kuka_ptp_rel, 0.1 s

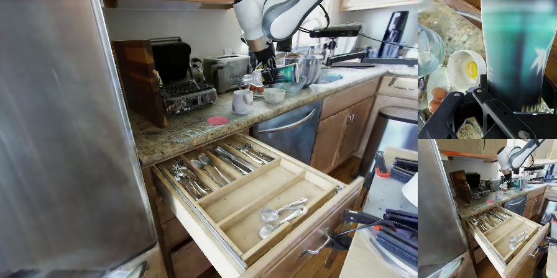R joints -37 9 34 -120 -49 116 7, 541 -174 165, -7 -62 -78, -31 76 -57, 62. Camera 152 650 340, 61 -65 -46, -74 -67 -4

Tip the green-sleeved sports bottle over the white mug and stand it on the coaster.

PTP_REL {A1 0.32, A2 0.60, A3 0.06, A4 1.08, A5 0.11, A6 -1.53, A7 -0.77}
GRIP(22.7)
